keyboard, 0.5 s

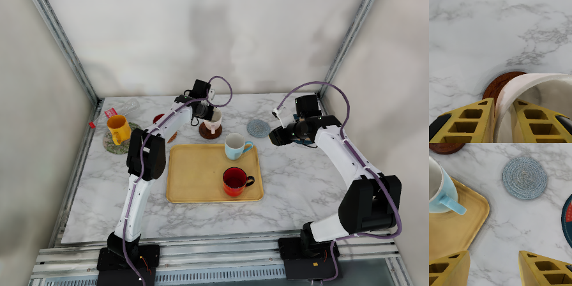R 240 719 542, -30 82 49, 83 -2 55, 39. L -30 794 717, 20 79 58, 95 0 -33, 11. Camera 897, 1 82 57, 100 -1 0

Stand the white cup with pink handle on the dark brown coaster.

R> a76 r5 w49 k4 q24 l5 x1 L> a1 r14 s3 z25
